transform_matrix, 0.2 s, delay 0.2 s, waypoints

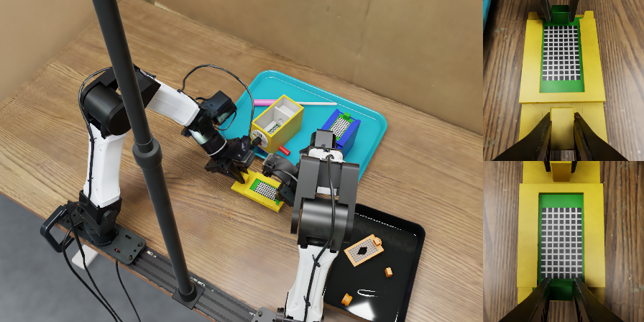R 305 -58 34, -1 47 -88, 100 0 -1, 16. L 305 53 29, -1 -70 -71, -100 0 2, 16. Camera -259 -285 1067, 48 29 -83, 51 -86 -1
right matrix: 0.003 1.000 -0.006 0.305 0.882 0.000 0.471 -0.058 0.471 -0.007 -0.882 0.034; gripper: 0.016
left matrix: 0.012 -1.000 -0.013 0.305 -0.711 0.001 -0.703 0.053 0.703 0.018 -0.711 0.029; gripper: 0.016

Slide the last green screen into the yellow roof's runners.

right matrix: -0.027 0.999 -0.034 0.305 0.823 0.041 0.567 -0.037 0.567 -0.013 -0.823 0.054; gripper: 0.000
left matrix: 0.007 -1.000 -0.017 0.305 -0.711 0.007 -0.703 0.051 0.703 0.016 -0.711 0.029; gripper: 0.000
